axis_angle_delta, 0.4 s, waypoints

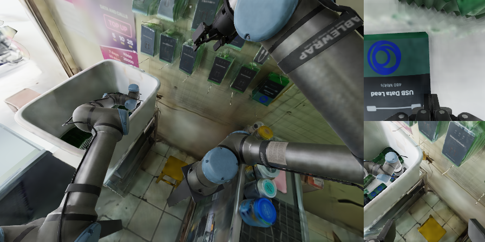R 370 -353 435, 48 3 -88, 2 -100 -2, 88. L 743 -122 -355, 0 0 -100, 69 -72 0, 4. Camera -59 -40 663, 49 -36 -80, -37 -91 19

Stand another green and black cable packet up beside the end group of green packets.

right rotation: -0.63 0.72 0.29 0.1
left position: -0.1 0.0 0.6; rotation: 0.13 0.59 -0.80 0.1; gripper: 0.4
